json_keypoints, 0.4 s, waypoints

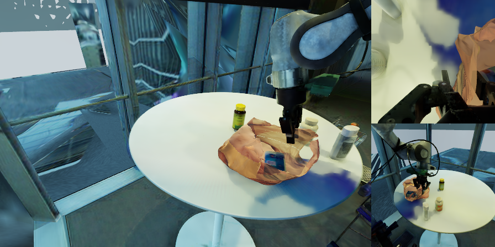R 507 36 87, -26 -8 -96, -26 97 -1, 36. Camera 281 567 404, 75 -45 -48, -53 -85 -2
{"arm": {"points": [538.5, 45.6, 202.7, 514.6, 9.0, 87.4, 500.3, 63.2, 86.9]}}

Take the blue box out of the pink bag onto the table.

{"arm": {"points": [541.3, 48.9, 273.6, 516.0, 16.8, 157.4, 509.4, 72.4, 156.9]}}
